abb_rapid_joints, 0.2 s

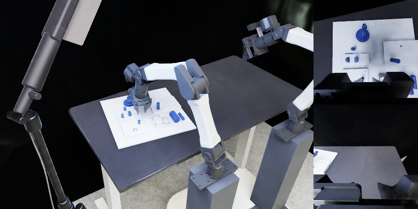R joints 0 72 73 -41 -1 -1, 339 -251 235, 77 0 -64, 1 -100 0, 74. L joints 13 116 94 -46 11 23, 429 337 71, 40 -9 -91, -21 -98 1, 33. Camera -520 848 886, 69 -43 -58, -53 -85 0
T_ROB_R: MoveAbsJ [-0.3,71.7,72.6,-40.9,-0.5,-0.7], vmax, fine, tool0;
T_ROB_R: g_MoveTo 74.0;
T_ROB_L: MoveAbsJ [13.4,115.7,93.5,-45.8,10.5,23.1], vmax, fine, tool0;
T_ROB_L: g_MoveTo 33.2;

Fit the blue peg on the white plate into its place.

T_ROB_L: MoveAbsJ [6.4,114.3,96.3,-49.4,7.2,15.8], vmax, fine, tool0;
T_ROB_L: g_MoveTo 40.0;
